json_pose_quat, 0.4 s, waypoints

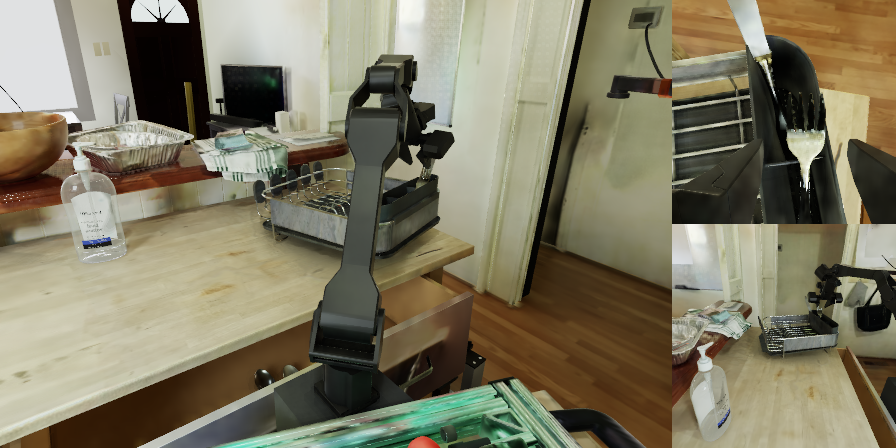R 319 -440 206, 10 -56 -82, -99 -16 -1, 44. Camera -337 258 451, 75 -54 -39, -58 -81 0
{"arm": {"position": [0.319, -0.440, 0.206], "rotation": [0.189, 0.728, -0.619, 0.228], "gripper": 0.044}}

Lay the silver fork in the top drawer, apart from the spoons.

{"arm": {"position": [0.320, -0.469, 0.170], "rotation": [0.202, 0.739, -0.597, 0.236]}}
